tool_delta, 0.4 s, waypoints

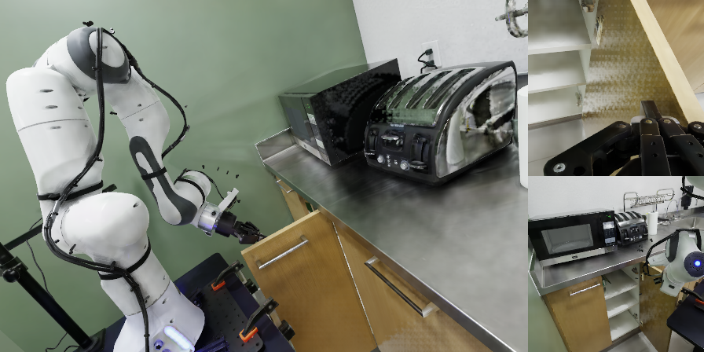R -181 462 684, 73 67 -14, 0 -20 -98, 0. Camera 658, -14 34 93, 93 38 0

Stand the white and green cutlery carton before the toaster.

R503506497501501502501
